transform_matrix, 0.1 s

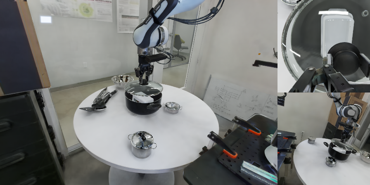R 680 68 194, -1 -1 -100, -10 99 -1, 45. Camera 45 542 509, 74 -51 -45, -55 -83 2
matrix: -0.995 -0.103 -0.014 0.680 -0.103 0.995 -0.009 0.068 0.015 -0.008 -1.000 0.194; gripper: 0.045

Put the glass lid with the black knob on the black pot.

matrix: -0.993 -0.103 -0.059 0.679 -0.102 0.995 -0.016 0.069 0.060 -0.010 -0.998 0.186; gripper: 0.005
